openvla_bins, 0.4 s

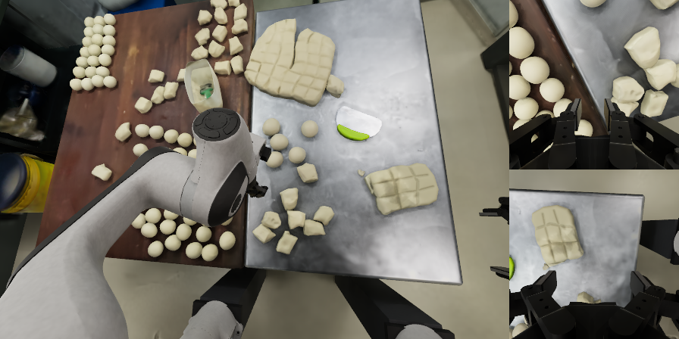R 418 125 358, 17 19 97, -1 98 -20, 85. L -22 61 596, 10 39 91, 89 38 -26, 28. Camera 763, -17 -21 -96

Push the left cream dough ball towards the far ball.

128 128 128 128 128 128 255 155 109 148 108 114 77 84
